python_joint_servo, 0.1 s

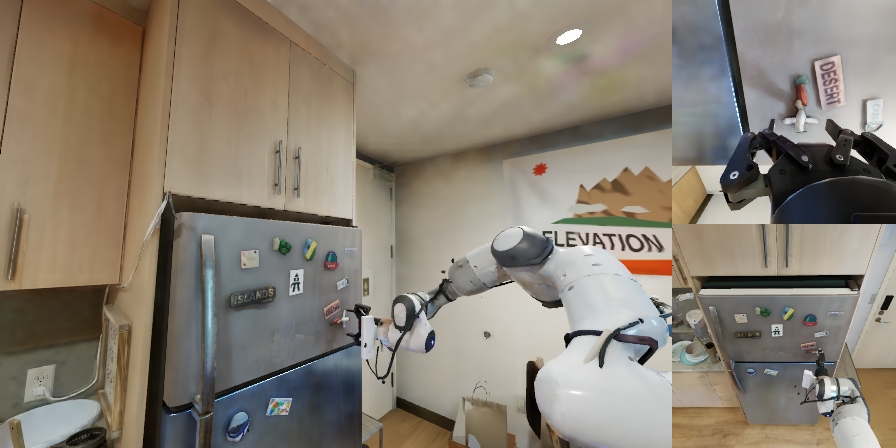R joints -68 48 54 -99 135 148 -91, 788 -249 433, 100 5 -1, 1 -1 100, 87. Camera 19 541 709, 73 -68 10, -68 -73 1
arm.servo_j([-1.189, 0.840, 0.946, -1.724, 2.365, 2.588, -1.595])
arm.gripper.move(0.087)

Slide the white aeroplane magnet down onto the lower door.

arm.servo_j([-1.184, 0.843, 0.943, -1.717, 2.364, 2.584, -1.598])
arm.gripper.move(0.088)
